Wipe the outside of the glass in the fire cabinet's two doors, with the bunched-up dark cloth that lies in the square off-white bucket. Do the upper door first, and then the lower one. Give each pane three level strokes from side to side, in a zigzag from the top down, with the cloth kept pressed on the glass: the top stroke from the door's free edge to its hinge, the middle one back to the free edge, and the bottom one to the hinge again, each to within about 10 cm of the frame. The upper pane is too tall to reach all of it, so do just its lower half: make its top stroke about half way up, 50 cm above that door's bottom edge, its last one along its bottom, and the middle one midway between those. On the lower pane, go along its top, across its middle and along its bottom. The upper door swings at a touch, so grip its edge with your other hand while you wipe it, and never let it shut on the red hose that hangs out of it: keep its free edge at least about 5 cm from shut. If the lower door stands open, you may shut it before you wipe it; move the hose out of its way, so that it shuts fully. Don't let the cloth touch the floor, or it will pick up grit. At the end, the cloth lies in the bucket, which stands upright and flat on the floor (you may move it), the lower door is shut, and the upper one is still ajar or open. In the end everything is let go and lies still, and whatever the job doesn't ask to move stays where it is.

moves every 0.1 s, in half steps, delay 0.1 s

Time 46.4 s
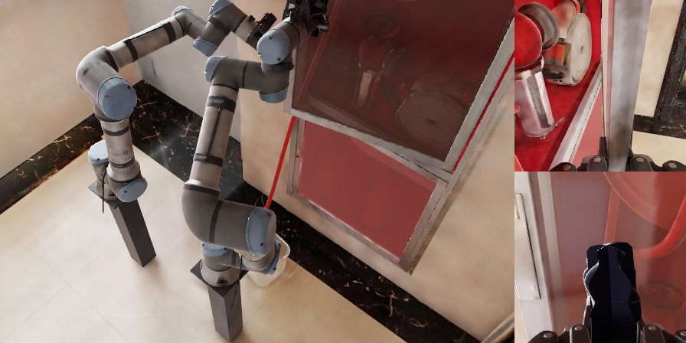C553 R546712560543527586590500456036 L534779578579547461456500410014

R508502504
R510502503
R508502504
R508504504
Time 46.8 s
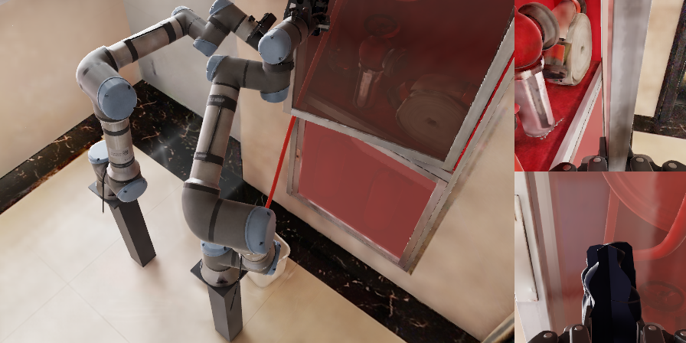C553 R547712560543527586590500456036 L534779578579547461456500410014

R509504505
R508506504
R507506505 L498502497
R507508505 L499502496
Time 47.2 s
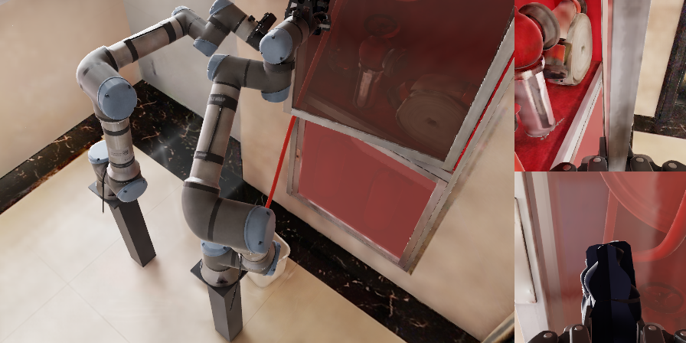C553 R547712560542527587590500456036 L534779578579547461456501410014

R505508503 L499502496
R505508503 L499502496
R504508505 L499502496
R504508505 L499502496
R504508505 L499502496
R504508505 L499502496
R504508505 L498502494
R502508503 L498502494
R502508503 L498502494
R502508503 L498502494
R501508502 L498502494
R500508497 L498502494
R509508493 L498502494
R521508488 L498502494
R532508482 L498502494
R539508479 L499502496
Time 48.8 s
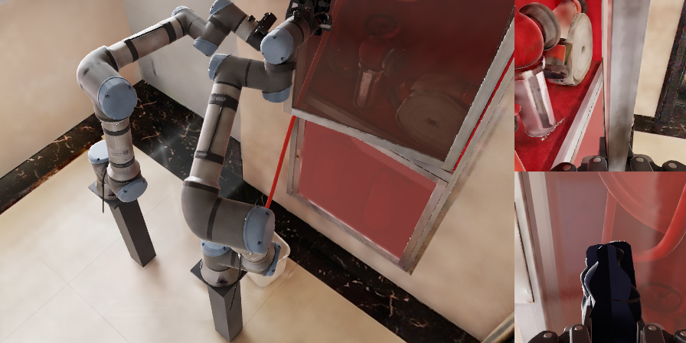C553 R548712559543527586590500456036 L534779578580547461456501410014

R544506478 L499502496
R545504477 L499502496
R545504477 L499502496
R545502477 L499502496
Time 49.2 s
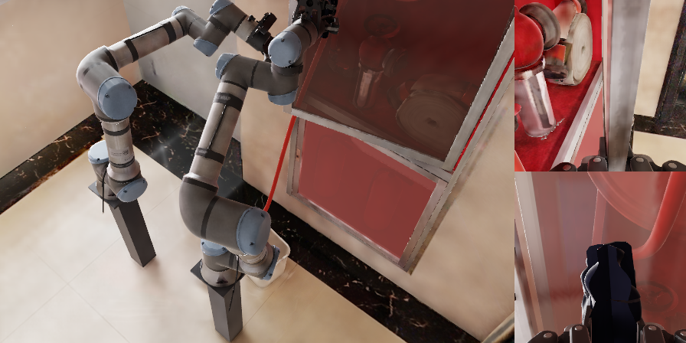C553 R553712557543527586590500456036 L534779578580547461456501410014

R545502477 L499502496
R545502477 L499502496
R545502477 L499502496
R545504477 L499502496
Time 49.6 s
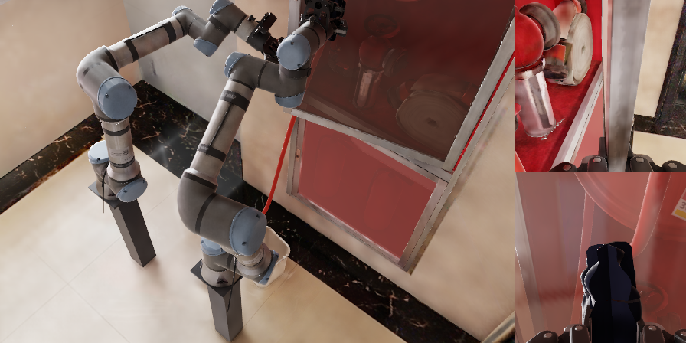C553 R558712554543527586590500456036 L534779578580547461456501410014

R545504477 L499502496
R545504477 L499502496
R547502478 L499502496
R547502478 L499502496
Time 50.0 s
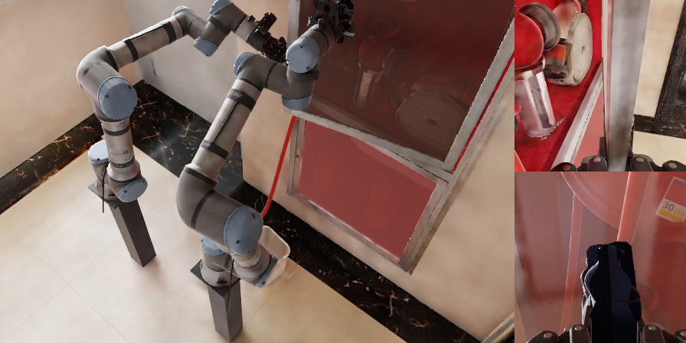C553 R564712552543527586590500456036 L534779578580547461456501410014

R545502477 L499502496
R547502475 L499502496
R547504475 L499502496
R547504475 L499502496
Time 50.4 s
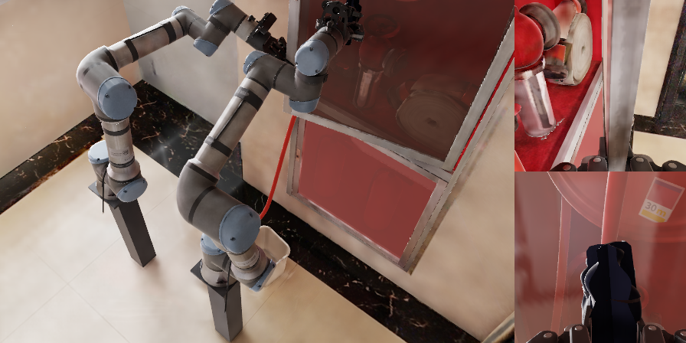C553 R569712549543527586590500456036 L534779578580547461456501410014

R545504477 L499502496
R545504477 L499502496
R545502477 L499502496
R547502478 L499502496
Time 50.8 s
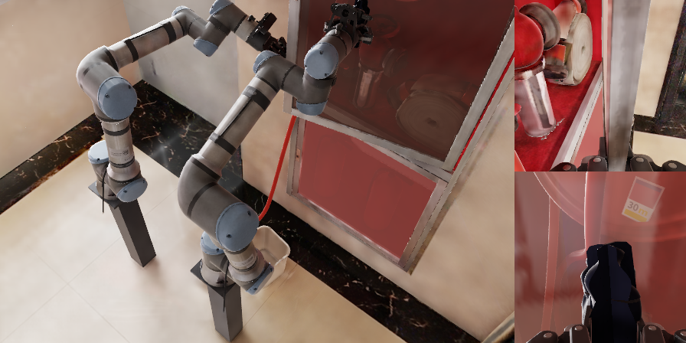C553 R574712546543527586590500456036 L534779578580547461456501410014

R547502478 L499502496
R547502478 L499502496
R545504477 L499502496
R547504475 L499502496
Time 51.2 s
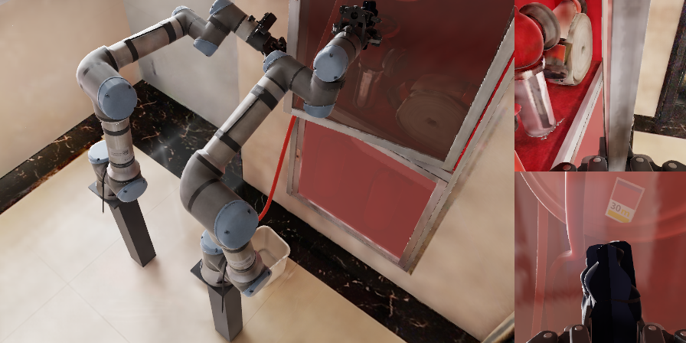C553 R580712544543527586590500456036 L534779578580547461456501410014

R547504475 L499502496
R547504475 L499502496
R545504477 L499502496
R545504477 L499502496
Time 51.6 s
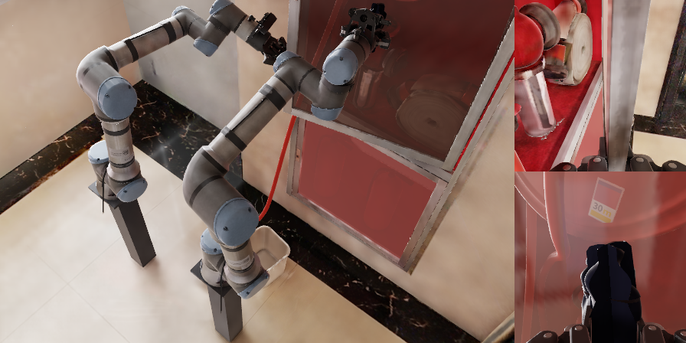C553 R585712541543527586590500456036 L534779578580547461456501410014

R547504478 L499502496
R547504478 L499502496
R547504478 L499502496
R545506477 L499502496
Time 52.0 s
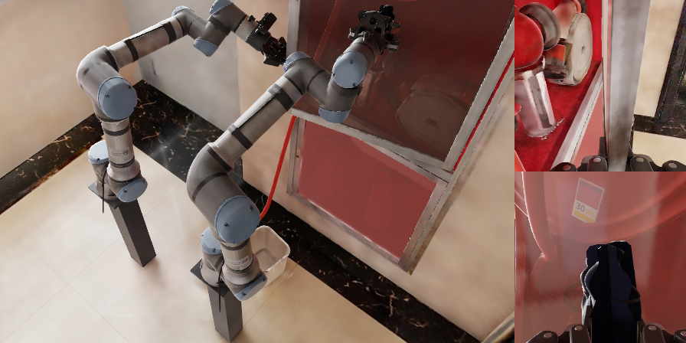C553 R591712538543527586590500456036 L534779578580547461456501410014

R547506475 L499502496
R547506475 L499502496
R547506475 L499502496
R545504477 L499502496
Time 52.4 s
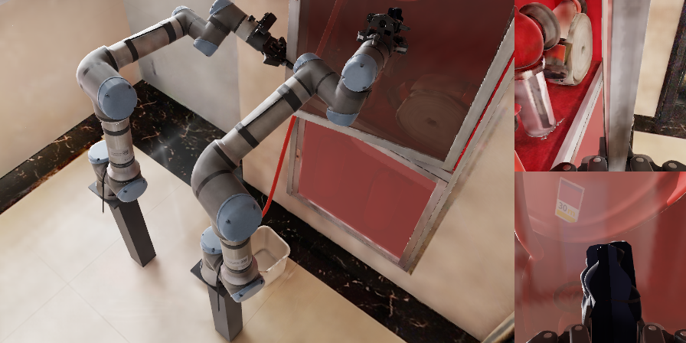C553 R596712536543527586590500456036 L534779578580547461456501410014

R545504477 L499502496
R545504477 L499502496
R547504478 L499502496
R547504478 L499502496
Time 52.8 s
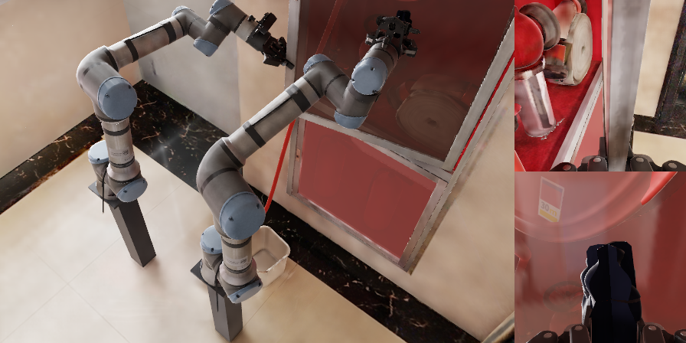C553 R601712533543527586590500456036 L534779578580547461456501410014

R547504478 L499502496
R547504475 L499502496
R547506475 L499502496
R547506475 L499502496
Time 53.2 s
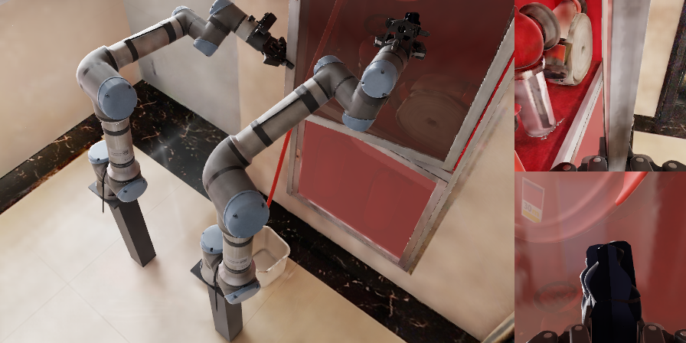C553 R607712530543527586590500456036 L534779578580547461456501410014

R545506477 L499502496
R545504477 L499502496
R545504477 L499502496
R547504478 L499502496
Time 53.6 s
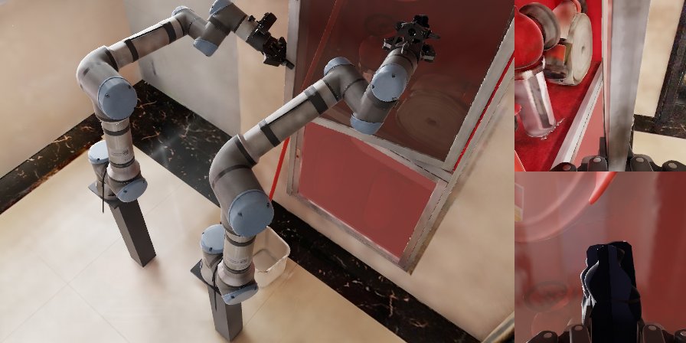C553 R612712527543527586590500456036 L534779578580547461456501410014

R547504478 L499502496
R547504478 L499502496
R547504475 L499502496
R547506475 L499502496
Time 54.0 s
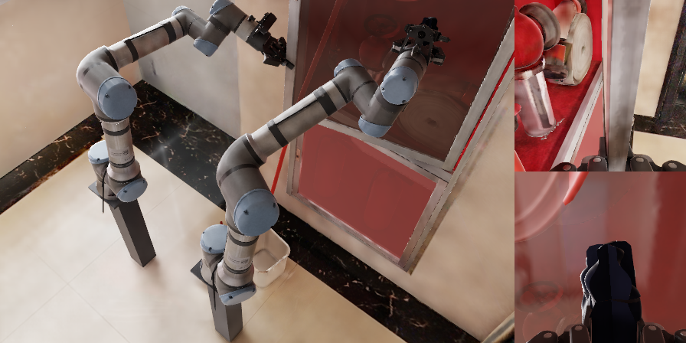C553 R617712525543527586590500456036 L534779578580547461456501410014

R547506475 L499502496
R545506477 L499502496
R545504477 L499502496
R545504477 L499502496
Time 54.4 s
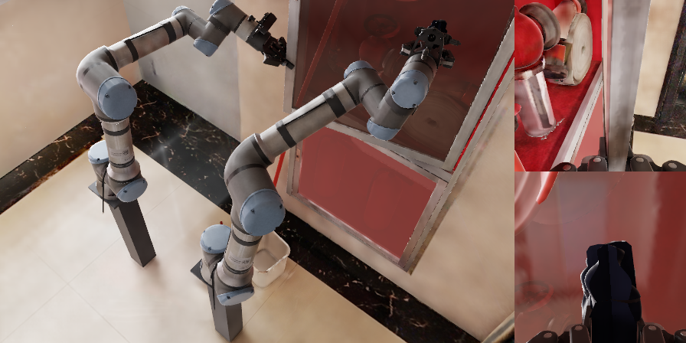C553 R623712522543527586590500456036 L534779578580547461456501410014

R545504477 L499502496
R547504478 L499502496
R547504478 L499502496
R545504477 L499502496
